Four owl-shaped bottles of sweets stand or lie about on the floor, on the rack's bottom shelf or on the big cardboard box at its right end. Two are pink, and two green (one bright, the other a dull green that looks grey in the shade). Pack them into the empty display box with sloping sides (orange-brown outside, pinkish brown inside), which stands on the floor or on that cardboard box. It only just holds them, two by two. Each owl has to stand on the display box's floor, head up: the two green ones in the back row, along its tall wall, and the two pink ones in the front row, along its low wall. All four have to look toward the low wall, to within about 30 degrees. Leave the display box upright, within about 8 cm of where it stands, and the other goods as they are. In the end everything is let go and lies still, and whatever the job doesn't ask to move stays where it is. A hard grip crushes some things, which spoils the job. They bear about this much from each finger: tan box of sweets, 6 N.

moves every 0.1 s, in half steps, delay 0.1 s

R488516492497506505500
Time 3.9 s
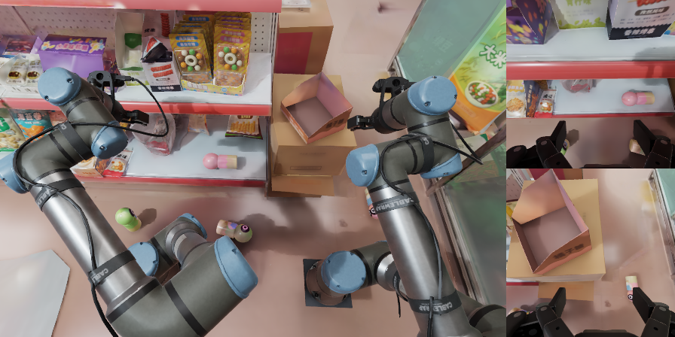C559 R587665385501588548600500497087 L408668392505588547600496496088

R476530484492512509500
R452564470484526518500
R438586463480536522500
R424608459475546529500
R423614460473548530500
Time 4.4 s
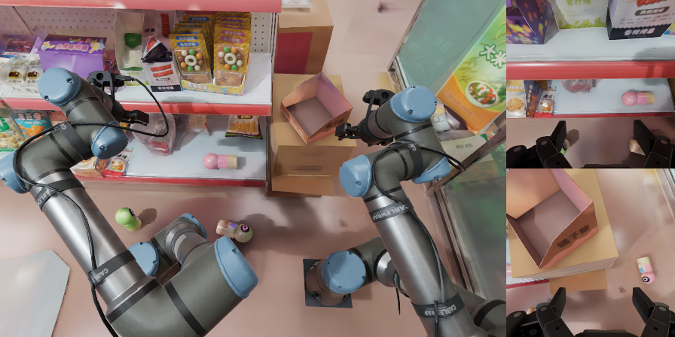C559 R578677379498592539597511479087 L408668392505588547600496496088

R421616462472552532500
R421616464472554532500
R420614463470556530500
R418616461469556531500
R416612458467556530500
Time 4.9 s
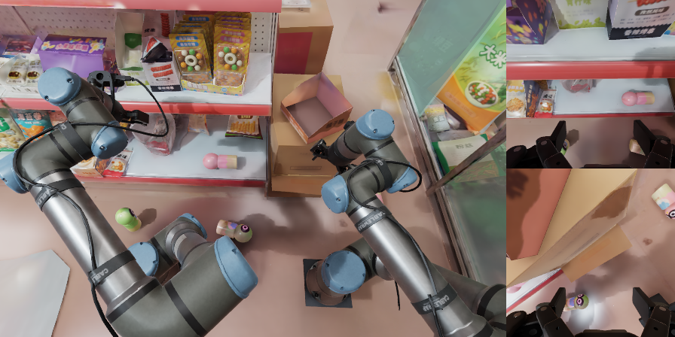C559 R560703371487597520574523437087 L408668392505588547600496496088

R417612457467558530500
R415608454465558527500
R416608453464556525500
R413604452462556524500
R413604452463556521500
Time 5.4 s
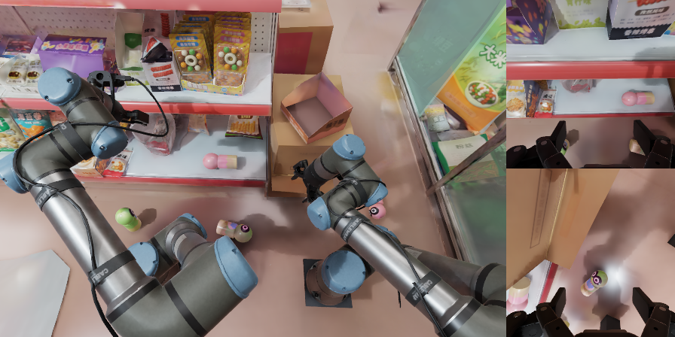C559 R540728361470595503533514407087 L408668392505588547600496496088

R413602452462556516500
R416602453462554514500
R417602457461554509500
R419602459461554506500
R421604467462556501500
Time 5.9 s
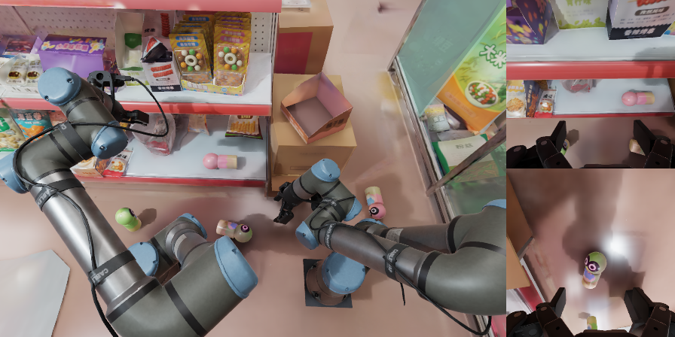C559 R523749351458590493493489401087 L408668392505588547600496496088

R424604472465558498500
R432608487466562494500
R439610496470564492500
R460592508476554494500
R472570513485542497500
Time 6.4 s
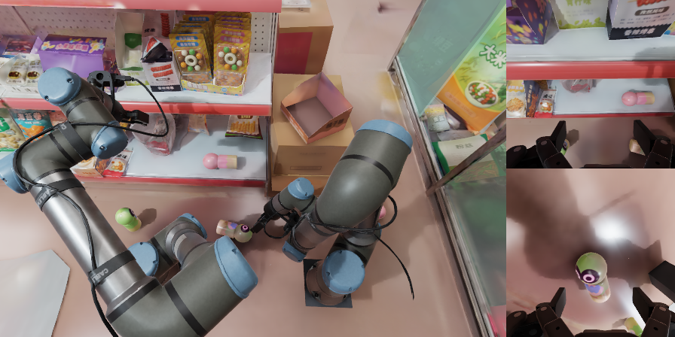C559 R504775347454588489446463425087 L408668392505588547600496496088

R489534512493520501500
R495516504497508500500
hold
hold
hold
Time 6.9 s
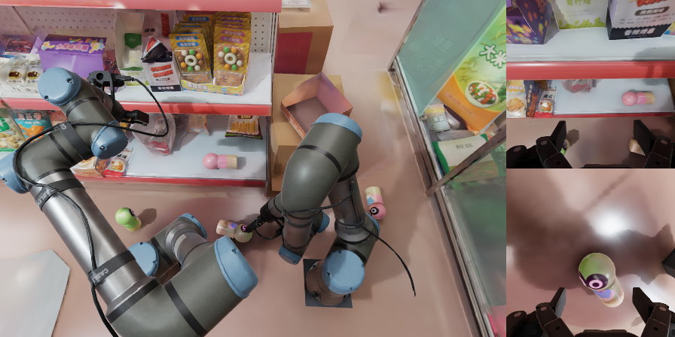C559 R502782348453588491436460434087 L408668392505588547600496496088

hold
R485526497
R469554494
R454586492
R451594491
R460582492
R469560494
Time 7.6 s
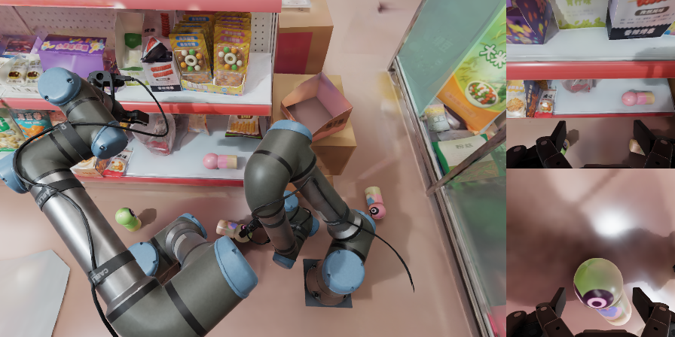C559 R494796347453588491436460434087 L408668392505588547600496496088

R481536495
R485528497
R493514498
R497508500
hold
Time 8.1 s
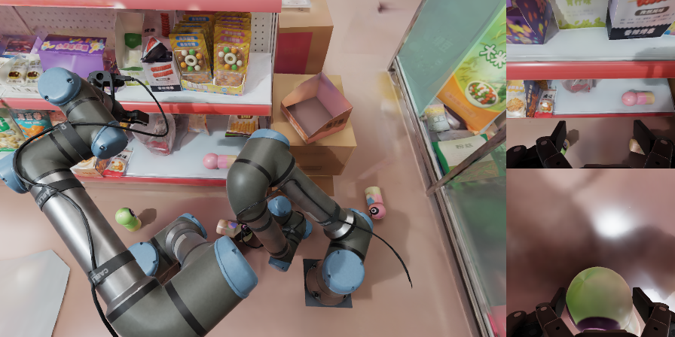C559 R490803346453588491436460434087 L408668392505588547600496496088

hold
hold
hold
R500500500500500500460
R500500500500500500460
R500498500500500500460
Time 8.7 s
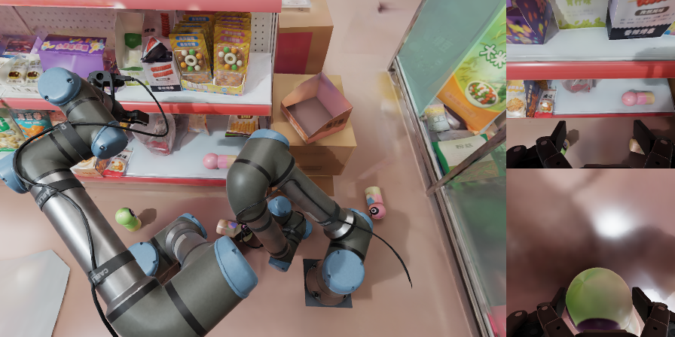C559 R490804346453588491436460434082 L408668392505588547600496496088

R500498500500500500460
R500478500500500500460
R500458500500500500460
R505420512509492498490
R509400521516482497490
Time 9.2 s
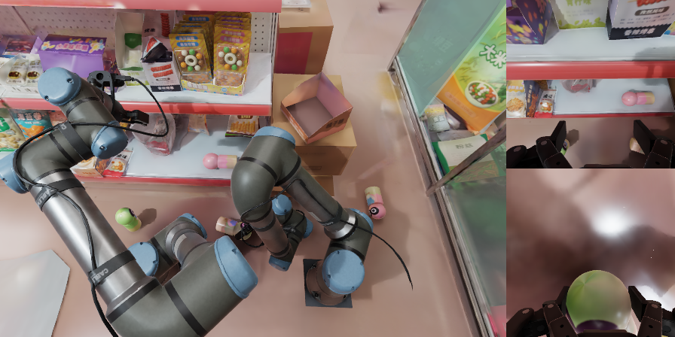C559 R490799346454588491436460434078 L408668392505588547600496496088

R515378534527474495490
R520374540530470493490
R526370544534470490490
R529370544532468489490
R530372543532470489490
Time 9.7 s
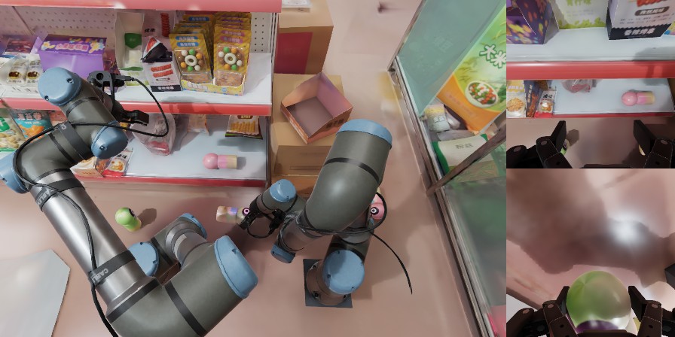C559 R494775353459591500449477417078 L408668392505588547600496496088

R532370544531470487490
R536368546531470484490
R538366549531468482490
R543366548532468479490
R545366548530470477490
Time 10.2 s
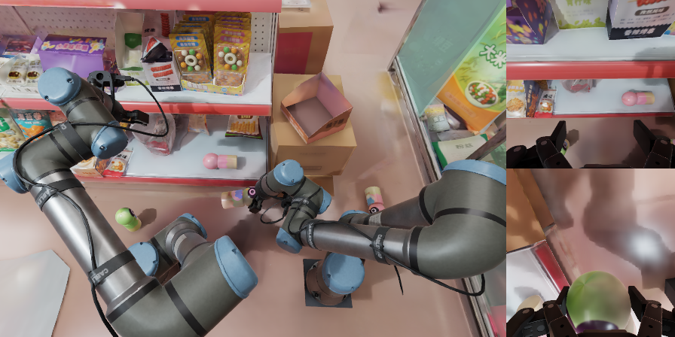C559 R503742364470594516473507404078 L408668392505588547600496496088

R548366548529472476490
R551366551528472474490
R554368552527472473490
R556368555525474471490
R559368555527476470490
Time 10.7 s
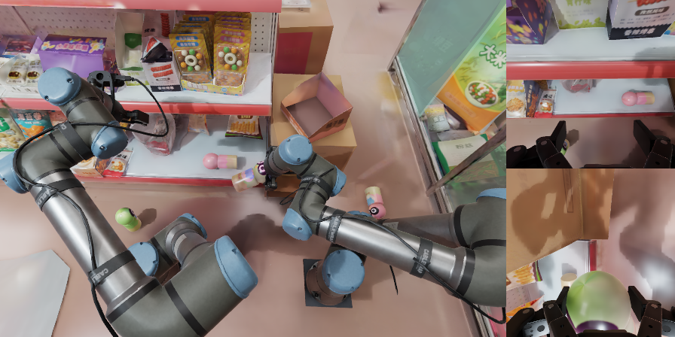C559 R515712375484594532499532405078 L408668392505588547600496496088

R560370557526478468490
R561372558526478468490
R562374562524480467490
R562376568523482465490
R562378571523484462490
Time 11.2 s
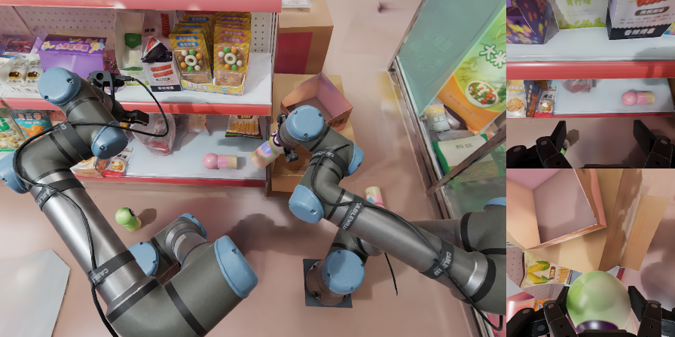C559 R528683389501587549526547416078 L408668392505588547600496496088

R561382577523486462490
R559384581525486461490
R557388590525488461490
R555392594524490460490
R552398603524494460490
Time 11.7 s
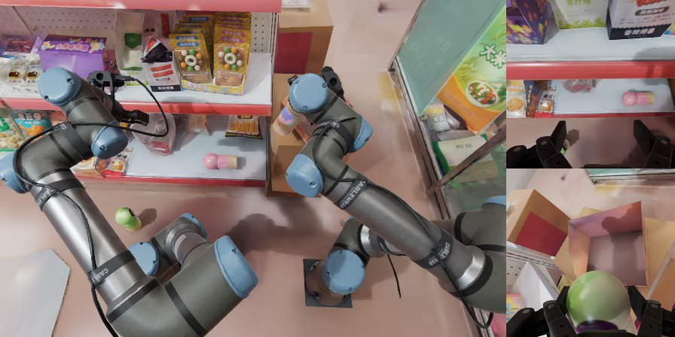C559 R542656408519573566550550429078 L408668392505588547600496496088

R550402607525496458490
R545412611525500458490
R543420608525502461490
R531444584517502470490
R524462560513502478490
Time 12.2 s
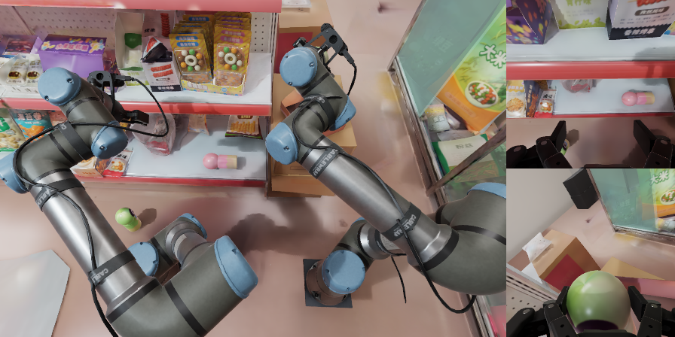C559 R552635432538550578566544439078 L408668392505588547600496496088

R512482529505502491490
R506492513
hold
hold
hold
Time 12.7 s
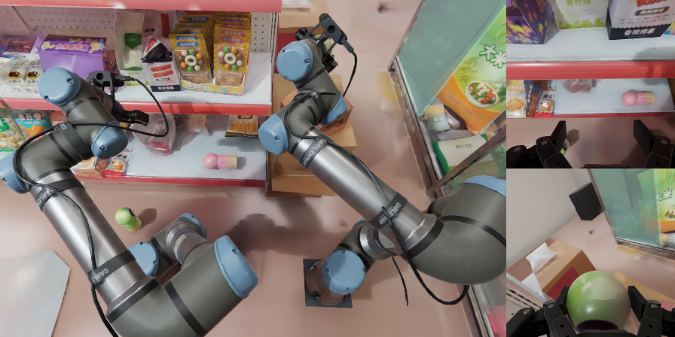C559 R554632437542544579568542440078 L408668392505588547600496496088

R528508515498508494490
R557518531497514490490
R553558529497514490490
R527592514499506496490
R504610502
R503600500
